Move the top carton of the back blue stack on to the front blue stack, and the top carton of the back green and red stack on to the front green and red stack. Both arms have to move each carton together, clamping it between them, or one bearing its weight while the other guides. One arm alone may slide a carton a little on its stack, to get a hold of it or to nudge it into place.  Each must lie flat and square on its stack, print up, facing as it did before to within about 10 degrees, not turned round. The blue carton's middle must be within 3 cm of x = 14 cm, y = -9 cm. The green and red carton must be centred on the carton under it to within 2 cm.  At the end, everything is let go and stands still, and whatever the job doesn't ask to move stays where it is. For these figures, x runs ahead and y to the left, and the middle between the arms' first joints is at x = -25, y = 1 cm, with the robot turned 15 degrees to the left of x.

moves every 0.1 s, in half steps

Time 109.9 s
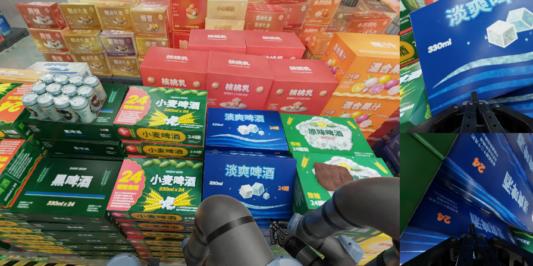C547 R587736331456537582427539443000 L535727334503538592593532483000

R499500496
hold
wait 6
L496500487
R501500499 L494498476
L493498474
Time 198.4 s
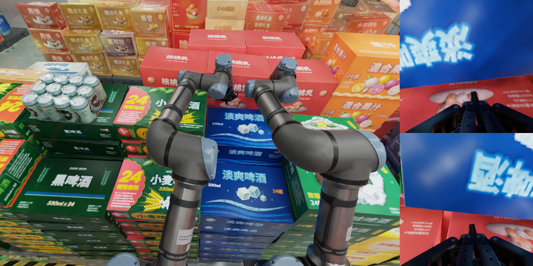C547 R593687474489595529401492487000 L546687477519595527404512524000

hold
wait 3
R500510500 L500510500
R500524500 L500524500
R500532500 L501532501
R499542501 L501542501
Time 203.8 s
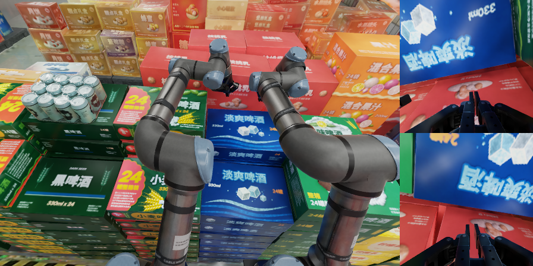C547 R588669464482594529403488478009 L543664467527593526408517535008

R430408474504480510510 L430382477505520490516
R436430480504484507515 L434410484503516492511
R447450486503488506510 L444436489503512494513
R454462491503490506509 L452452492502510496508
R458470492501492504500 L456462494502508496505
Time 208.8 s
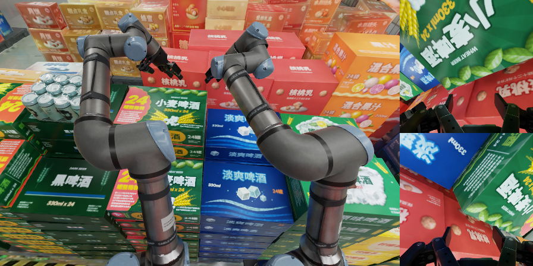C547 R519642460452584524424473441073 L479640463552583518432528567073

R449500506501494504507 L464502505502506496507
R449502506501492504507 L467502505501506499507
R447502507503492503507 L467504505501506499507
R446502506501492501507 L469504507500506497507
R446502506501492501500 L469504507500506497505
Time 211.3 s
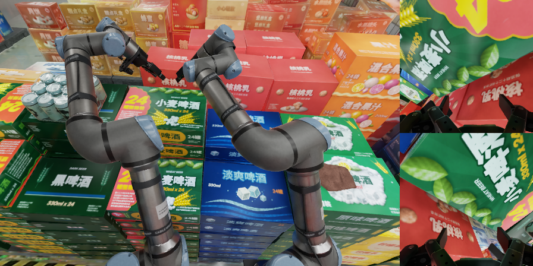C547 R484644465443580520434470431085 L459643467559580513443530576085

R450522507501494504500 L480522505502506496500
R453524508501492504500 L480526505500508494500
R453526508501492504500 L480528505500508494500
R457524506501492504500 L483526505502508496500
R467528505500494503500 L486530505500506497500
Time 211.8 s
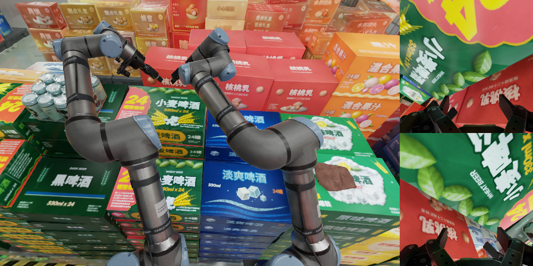C547 R478647466441578518438469428085 L456647467561578511446530579085

R477532505 L491532505
R484534503 L496534504
R490534501 L497536503
R493536501 L497534503
R494528500 L499526501
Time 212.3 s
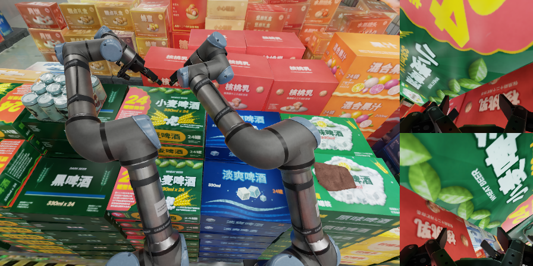C547 R476651466440578517439469427085 L455652468562578510448531579085

R496526501 L499520501
R496524501 L499518501
R496524501 L499518501
R497526503 L501516501
R499524501 L501516501
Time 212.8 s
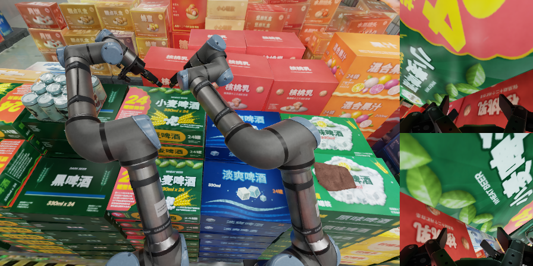C547 R476654466440578517439469427085 L455654468562578510448531579085

R499524501 L501514501
R499522501 L501514501
R499520501 L501512501
R499518501 L501510501
R499518501 L501510501
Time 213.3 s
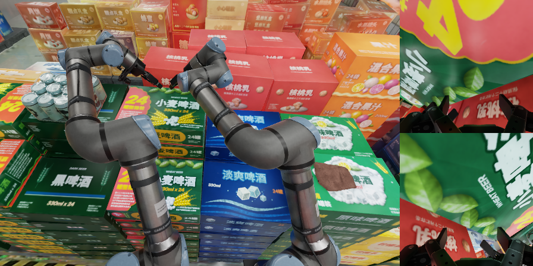C547 R476656466440578517439469427085 L455656468562578510448531579085

R499516501 L500508500
R499516501 L501508499
R499516501 L501508499
R499516501 L503508500
R499516501 L501508501
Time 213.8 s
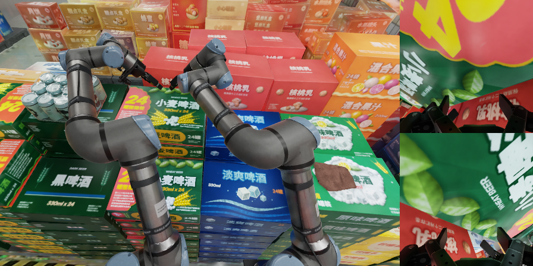C547 R476657466440578517439469427085 L455658468562578510448531579085

R499516501 L501508501
R499516501 L501508501
R499516501 L501508501
R499516501 L503508500
R499514501 L503506500
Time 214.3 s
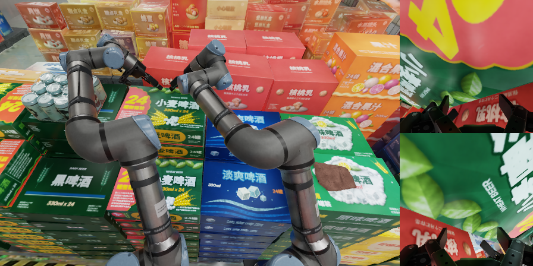C547 R476659466440578517439469427085 L455659468562578510448531579085

R499512501 L503504500
R499510501
R499510501
R499508501
R500506500
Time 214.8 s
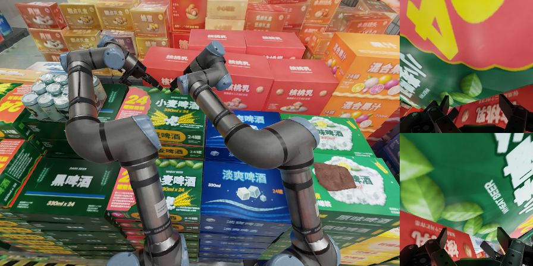C547 R475660467440578517439469427085 L455660468562578510448531579085

hold
hold
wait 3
R499498493 L498500491
R499502484 L497504484
R498500480 L498504480
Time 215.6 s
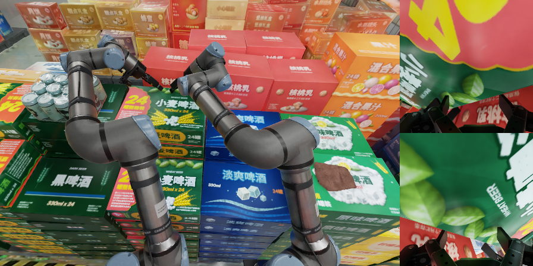C547 R476661466440578517439469427085 L455660468562578510448531579085

R498496477 L497504479
R498496477 L498504477
R498496477 L498504477
R497496476 L497504476
R497496473 L497504476
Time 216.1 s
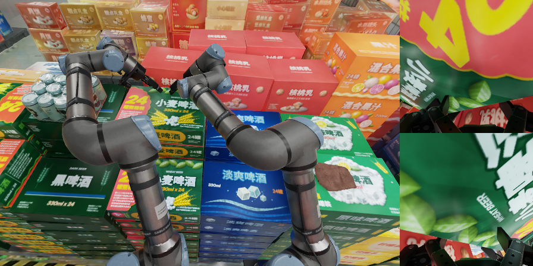C547 R475661463440578517439469427085 L455660464562578510448531579085

R497496473 L497504473
R497496470 L497504470
R497498467 L499504466
R496500466 L496502463
R496498463 L495504462
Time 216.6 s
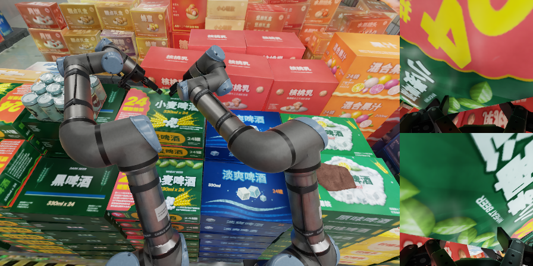C547 R475661460440578517439469427085 L455660461562578511448530580085

R496498457 L495504456
R495500447 L497504446
R496498445 L494504443
R496498442 L494504440
R496498433 L497504438
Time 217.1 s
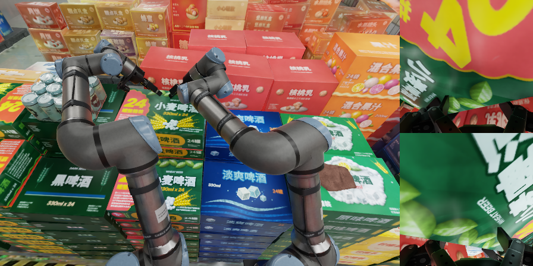C547 R476662456440578518438469427085 L455660458562578511448530580085

R493496430 L495504426
R492496437 L493506430
R494496443 L496506436
R495496447 L497506440
R495496459 L497504455
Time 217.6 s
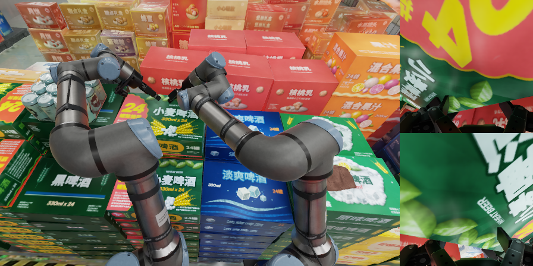C547 R475662447440578517438469428085 L455660450562578511448530580085

R494498457 L497504452
R491498457 L497508440
R491498460 L497506446
R493498460 L501508450
R494500452 L501508445
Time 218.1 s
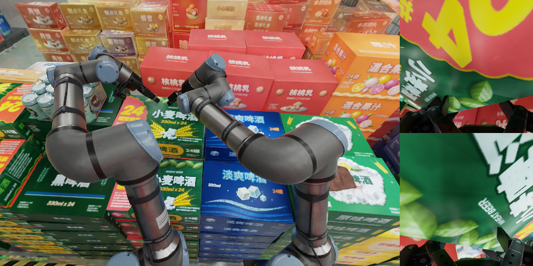C547 R475663443440578517438469428085 L455660445562578512448530580085

R492498453 L503508446
R491498460 L501508450
R490498466 L499508455
R493500471 L500508462
R492500470 L499508460
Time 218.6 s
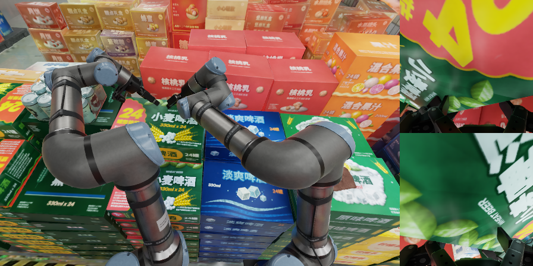C547 R475663438440578518438469427085 L455660440562578512448530580085

R493500471 L500508462
R496500474 L500506467
R494500476 L499506466
R492504480 L499508469
R495504483 L498508474
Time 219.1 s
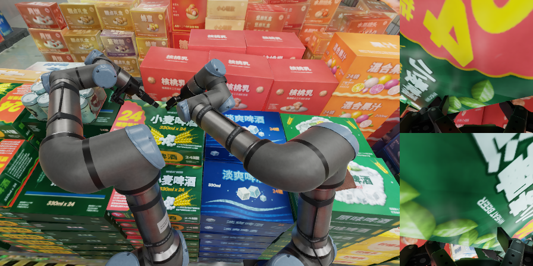C547 R474663435440578518439469427085 L454660436562578512448530580085

R497504484 L500506479
R499504484 L501506480
R498504483 L500506479
R499504484 L500506479
R499504484 L498506480
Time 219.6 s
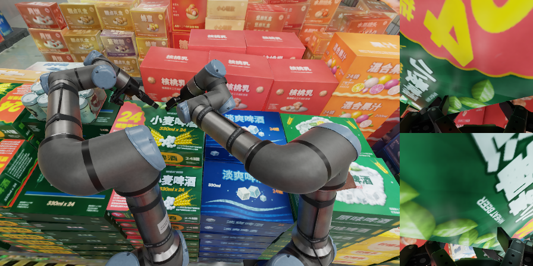C547 R474663434440578518439469427085 L454660435562578512448529580085

R499504484 L498506480
R499504482 L500506479
R499504482 L498508477
R501506483 L498510480
R501506486 L499510482
R501506486 L501512483
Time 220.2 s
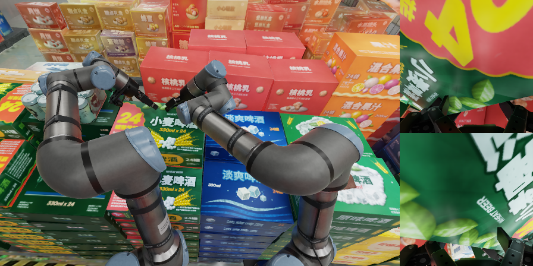C547 R474662432439578518439469427085 L454660433562578512448529580085

R502506485 L501510483
R501506486 L499510484
R501506486 L499510484
R501506489 L499510484
R501506489 L498510486
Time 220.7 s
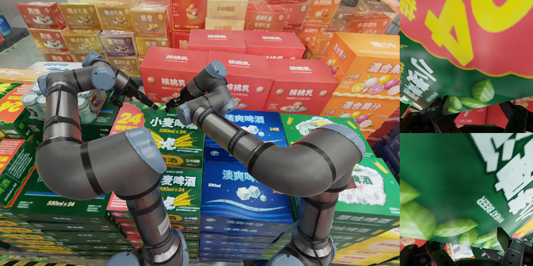C547 R474662431439577518439469427085 L454660432562578512448529580085

R500506492 L499510487
R500506492 L499510490
R500500500500500500500 L500500500500500500500
hold
R499498501 L499498501
R500498503 L498498504
R500496503 L498498504
R500496503 L498500507
R500496503 L498502507
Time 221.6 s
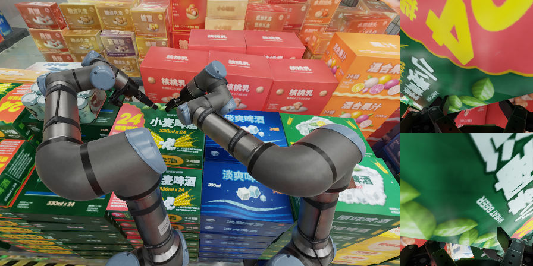C547 R474662431439578518439469427085 L454659432562578512448529580085

R500496503 L498504504
R499496501 L498504504
hold
hold
hold
hold
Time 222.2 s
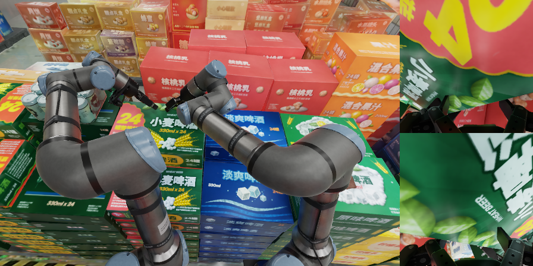C547 R474661431439578518439469427085 L454660433562578512448529580085

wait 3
R501492507 L501490507
R501484516 L501482516
R501456518 L501456518
R502434520 L502432520
R515442516499496499500 L500436506497498500500
R528458513499494499500 L496446493496494498500
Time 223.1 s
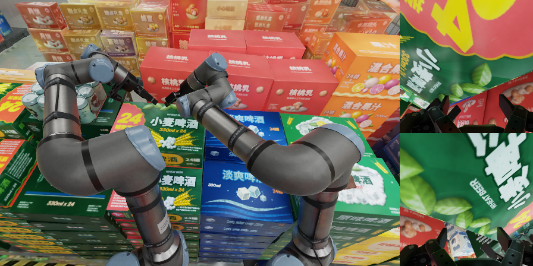C547 R474655433439578517439469427085 L454653435562578512447529580085

R538478509496490498500 L492462480493492498500
R545494508496488498500 L490474471492490497500
R549502507496488498500 L489478467492490497500
R549504507496488498500 L489480464490488498500
R551506505496486498500 L490484463490488498500
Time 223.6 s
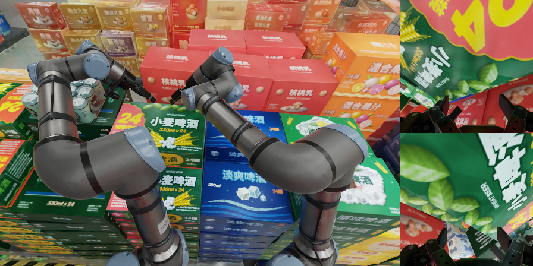C547 R480653434439578512444468424085 L453649431562577511444534576085

R548506505496488498500 L492486464490490498500
R547506504496488498500 L492486464490490498500
R548504502494488500500 L490488463490490498500
R550504501496488501500 L490488463490490498500
R550502501494488503500 L490488463490488498500
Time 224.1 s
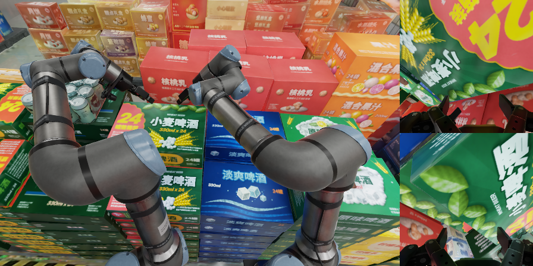C547 R487654435439579506448466421085 L452647426563577511441538571085

R552502501494488503500 L492488461489488497500
R552502501494488503500 L492488461489488497500
R552502501496488501500 L492488461489488497500
R548502500496488501500 L492488464490490498500
R548500500497488503488 L492488464490490498491
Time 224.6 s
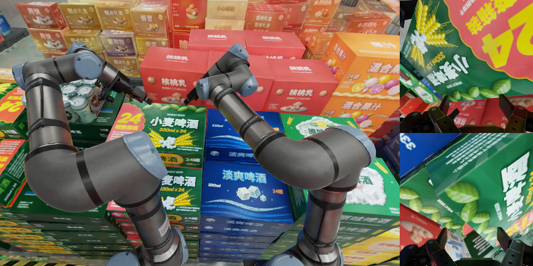C547 R495654435438578500454464419085 L451645421563577510437543565085

R547498498496488504488 L493490463490490498491
R548498497495488507488 L493490463490490498491
R550496495495490507490 L495490462490490498490
R550496495495490507500 L495490462490490498495
R550496495495490507500 L495490462490488498500
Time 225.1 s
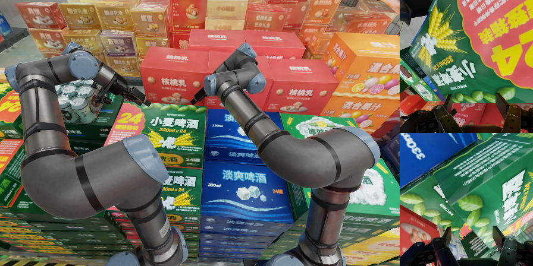C547 R502653434436576495460461417073 L450644415564576510435547559075

R550496495495490507500 L495490462489488497500
R547496495495490507500 L495490464492490497500
R547496495495490507491 L495490464492490497494
R548494494497490508491 L496490466492490497493
R547494492497492508491 L496492466490490498493
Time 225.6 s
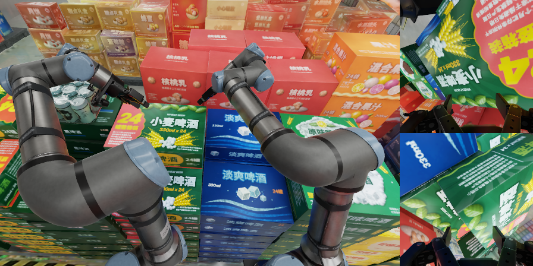C547 R509652433433574490466457416069 L449642410565576510432551553075

R549492491495492510490 L496492466489490497493
R549492491495492510500 L495492464489488497495
R550492490497492511500 L496492463489488497500
R550492490497492511500 L496492463489488497500
R546492491498492510500 L496492466490490498500
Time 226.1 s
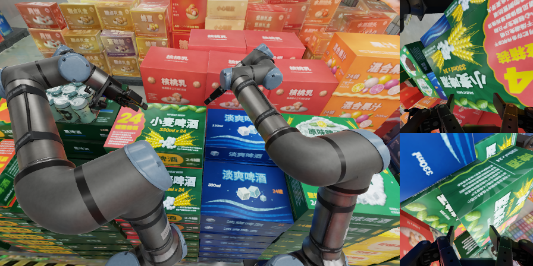C547 R516651432430570485472454416063 L449641405566575509431555546069

R546492491497494511491 L497492467490490498492
R544490489497494511491 L497494467490490498493
R546490488497494511491 L497494467490490498493
R547488487498494513490 L497494467489490497490
R547488487496494514500 L496494466489490497500
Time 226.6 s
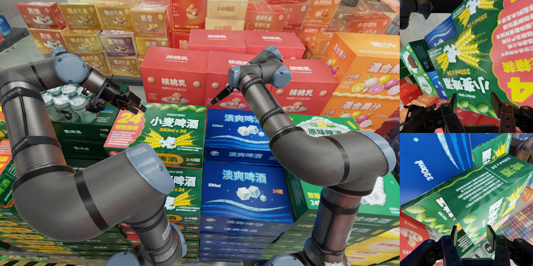C547 R522649430427565482478451416054 L449640401566574509429558539061

R547488487496494514500 L497494464489490497500
R547488487496496514500 L497494464489488497500
R543490488498496513500 L497494467492490497500
R543490485498496513491 L499494469492490497495
R543488485498498515491 L497496470492490497495
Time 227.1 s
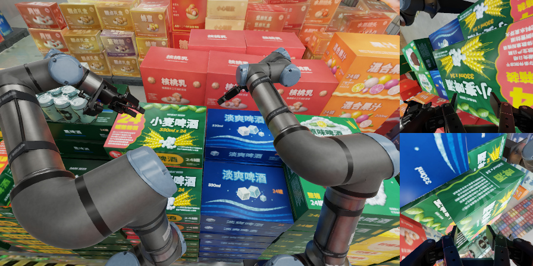C547 R529647428423560479483448416053 L448639396567574509428562532059

R543488482498498515490 L497496470490490498495
R545488481499498517490 L497496470489490497490
R543488479499498517500 L497496470489490497500
R545486478499498517500 L499496469489488497500
R545484478499500517500 L499496469489488497500
